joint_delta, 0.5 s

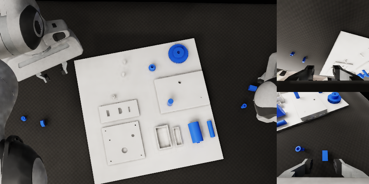R joints -49 36 34 -131 0 161 -49, 521 -326 36, 10 32 -94, 96 -27 1, 44. L joints 9 38 -4 -97 -9 101 30, 550 269 106, -52 -24 -82, 42 -91 0, 39. Camera 276 35 1121, 21 0 -98, 0 -100 0

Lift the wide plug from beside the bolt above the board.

R513518490510497509516499 L500500500500500500500502
